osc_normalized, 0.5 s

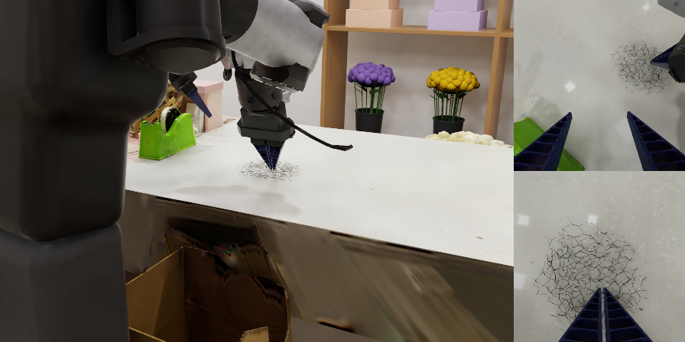R 529 15 22, 40 9 -91, 20 -98 -1, 5. L 520 193 123, 47 -40 -79, -64 -77 0, 72. Camera -507 -697 400, 77 56 -30, 59 -81 0

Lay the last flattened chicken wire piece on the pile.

[-0.001, -0.004, 0.111, 0.000, 0.000, 0.000, 0.68, 0.000, 0.000, 0.000, 0.000, 0.000, 0.000, -0.39]
